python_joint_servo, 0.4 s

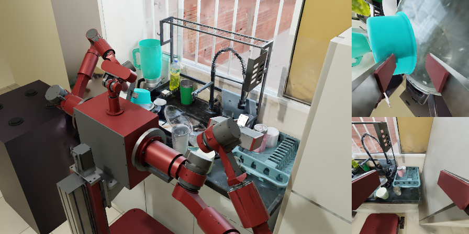R joints 142 33 -49 -121 128 90 47, 182 -487 491, 93 2 -37, 2 -100 -1, 92. L joints -36 71 12 -129 89 -96 140, 366 320 207, 52 30 -80, -73 -33 -60, 47. Camera -634 -850 1125, 63 53 -56, 64 -76 0
right.servo_j([2.477, 0.568, -0.861, -2.109, 2.233, 1.564, 0.828])
right.gripper.move(0.092)
left.servo_j([-0.630, 1.232, 0.213, -2.255, 1.558, -1.670, 2.445])
left.gripper.move(0.047)

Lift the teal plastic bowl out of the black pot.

right.gripper.move(0.091)
left.servo_j([-0.620, 1.205, 0.216, -2.240, 1.559, -1.660, 2.480])
left.gripper.move(0.046)
